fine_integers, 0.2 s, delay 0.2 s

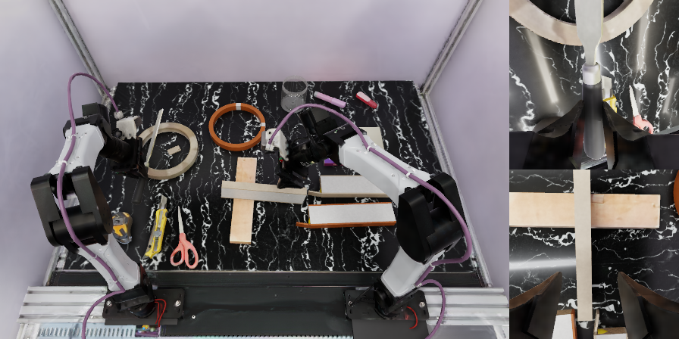R 306 -42 139, 4 73 -68, 100 -3 3, 60. L 333 345 100, 28 -29 -92, -8 -96 27, 19. Camera -174 7 949, 52 2 -85, 1 -100 -2
30603,-4220,13862,-17654,-17276,-8009,5955,33347,34544,10014,28235,-564,4192,1939

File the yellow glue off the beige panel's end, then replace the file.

29846,-5358,13446,-17983,-17361,-7236,6000,35160,41640,9194,31771,-655,4657,0
